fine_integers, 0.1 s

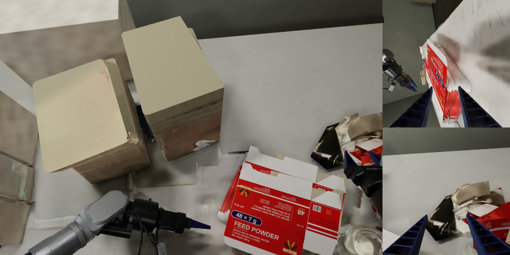R 447 -497 164, 88 -12 -45, -14 -99 0, 70. L 300 -10 83, -30 -88 -38, 14 35 -93, 46. Camera 259 -11 913, 42 0 -91, -11 -99 -6
44700,-49687,16400,26142,-1829,16020,6965,30036,-1025,8349,-4236,-24334,16413,4584

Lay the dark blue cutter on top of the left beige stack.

44701,-49682,16400,26124,-1822,16036,7028,29451,-1970,6006,-5467,-22592,17147,3500
